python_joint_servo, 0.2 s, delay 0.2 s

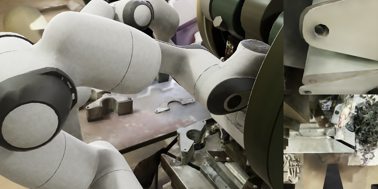R joints 0 -38 1 -158 1 120 46, 334 -226 310, 1 1 -100, -2 -100 -1, 78. L joints 26 55 -24 -85 -28 139 -30, 733 248 68, 20 -58 -79, 95 32 1, 77. Camera -148 -672 906, 36 73 -58, 90 -45 -1
right.servo_j([-0.005, -0.665, 0.011, -2.757, 0.019, 2.102, 0.795])
right.gripper.move(0.078)
left.servo_j([0.452, 0.961, -0.417, -1.478, -0.490, 2.418, -0.522])
left.gripper.move(0.077)

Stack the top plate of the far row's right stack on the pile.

left.servo_j([0.451, 0.966, -0.418, -1.469, -0.490, 2.417, -0.517])
left.gripper.move(0.078)
